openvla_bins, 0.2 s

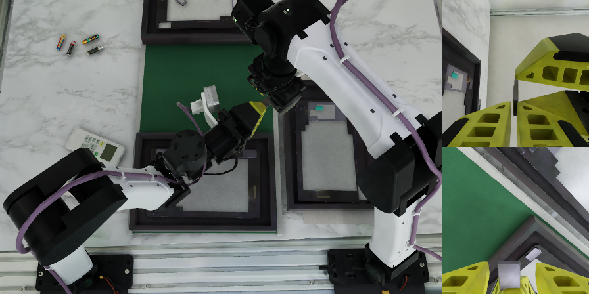R 99 -96 755, 3 31 95, 64 72 -25, 35. L 79 -76 758, 76 -62 19, 1 -29 -96, 3. Camera 856, -3 -30 -95

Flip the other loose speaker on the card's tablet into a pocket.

128 128 128 128 128 128 98 128 128 128 128 128 128 0
